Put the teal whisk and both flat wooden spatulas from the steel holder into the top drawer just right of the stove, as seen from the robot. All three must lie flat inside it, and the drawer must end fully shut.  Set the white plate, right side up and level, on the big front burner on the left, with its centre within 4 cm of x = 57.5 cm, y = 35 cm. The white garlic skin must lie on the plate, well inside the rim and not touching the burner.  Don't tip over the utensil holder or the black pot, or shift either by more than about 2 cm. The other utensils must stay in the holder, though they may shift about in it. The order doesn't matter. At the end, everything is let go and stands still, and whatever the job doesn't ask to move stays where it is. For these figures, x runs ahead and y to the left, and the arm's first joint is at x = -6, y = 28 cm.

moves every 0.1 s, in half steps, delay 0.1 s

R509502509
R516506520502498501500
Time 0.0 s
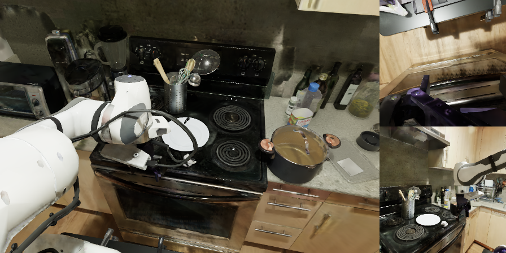C544 R463673362502599486408507539088e431577259

R536512542504498500500
R554516564506496501500
R579522589506494501500
R598528608506492501500
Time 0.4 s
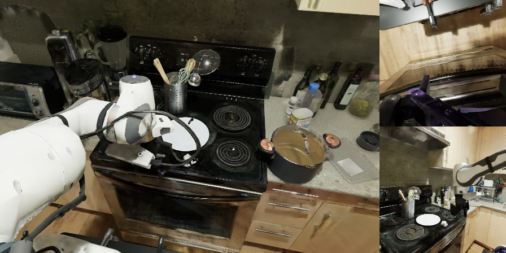C544 R467675368501599489408505539088e433575266

R615534624506490501500
R622538635506490501500
R622540635506488501500
R618540635506490501500
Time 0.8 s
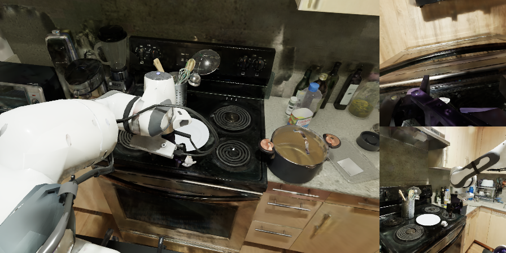C544 R480679383501600494407503536088e439572281

R603534624506490501500
R590530615507492504500
R574524597507492504500
R564518583507494504500
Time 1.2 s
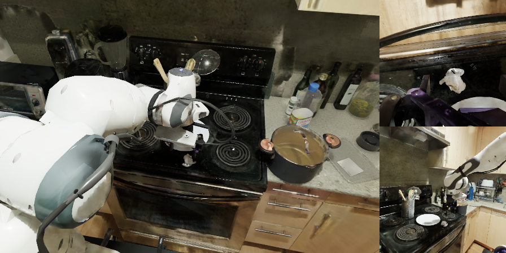C544 R494684399501600497406502533088e445572300

R549512565505496503500
R539506551505496503500
R526502537
R516498525
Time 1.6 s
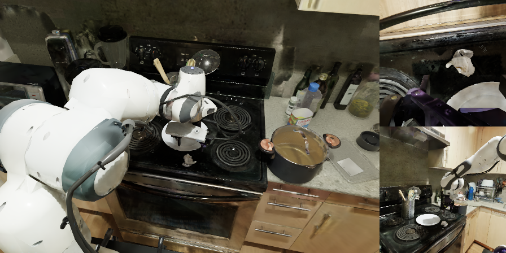C544 R500687406500600498405501531088e449574309

R511496517
R507496513
R508496511
R506496510
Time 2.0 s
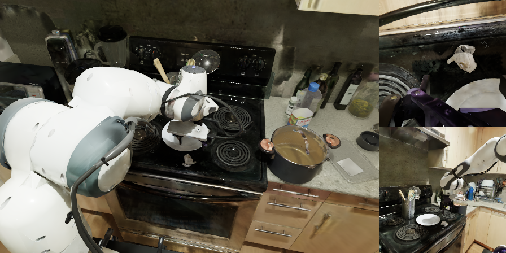C544 R501687408500600499405500531088e449575311

R507496508
R506498506
R503500504
hold
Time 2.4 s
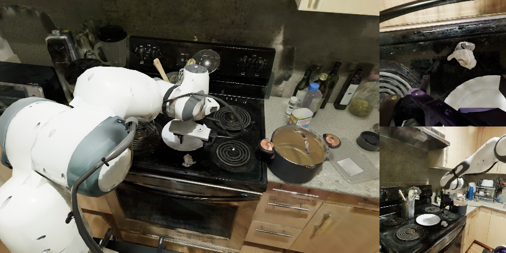C544 R502686409499600500405499530088e449575311

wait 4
R494510499
R489522499
R481548497500500500495
R472574494500498500495
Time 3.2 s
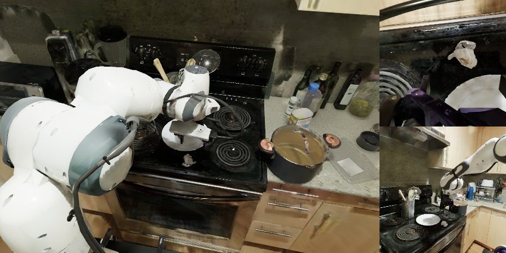C544 R502688409499600500405499530087e450575313

R468594492498498499494
R467606489
R475596491
R481584492
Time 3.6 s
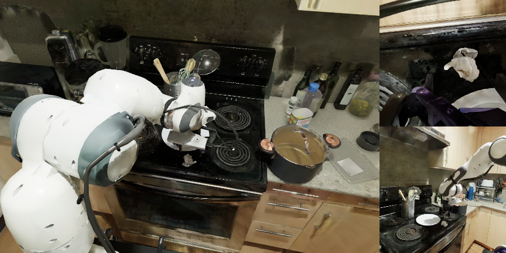C544 R499702409500600499404500529080e451577317

R487560495
R489542496
R489522496
R487510495
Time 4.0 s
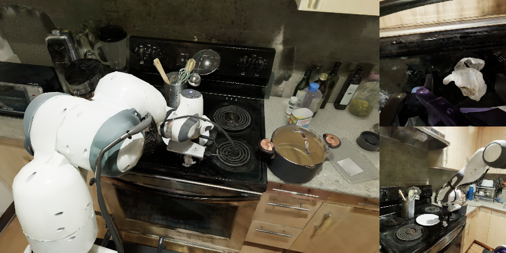C544 R499710409500600499405500530080e452579322

R488502493502500501460
R488500493502500501460
R488500493502498501460
R488500493502498501460
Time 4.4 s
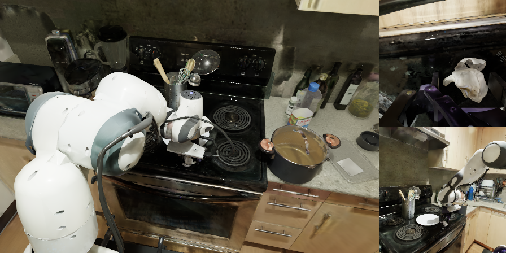C544 R499711409500600499405500530056e452579322

R488498493502498501460
R490498493502500501460
R491498491500500500460
R493498492500500500460
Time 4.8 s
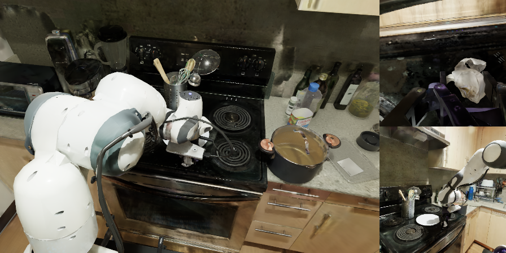C544 R498711409500600500404500529049e452579322

R497498494500500500460
R499498497
hold
hold
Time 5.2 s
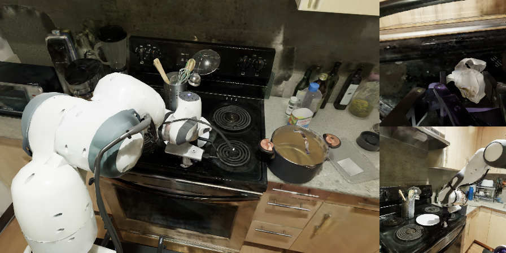C544 R497711408500600500404500529049e452578321

R504498502
R504498502
R504498502
R504498502
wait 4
R502486501
R502472501
R501450507
R500432512497504501490
R496430528495508502490
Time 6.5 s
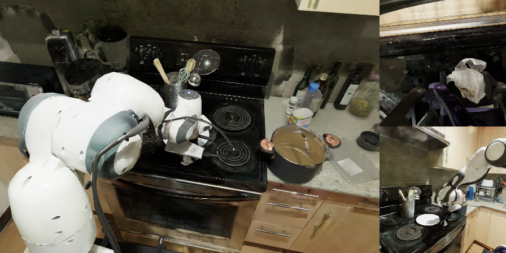C544 R498707409500600502404499529049e451578319

R495436543495512502490
R491460575493520501490
R488482598493526501490
R486504627493530501490
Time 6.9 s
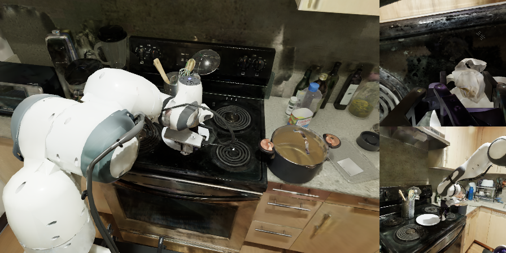C544 R497696417500600504407498536049e451578320

R487520650491534500490
R489528651490534501490
R490530647490534501490
R493540626491528504490
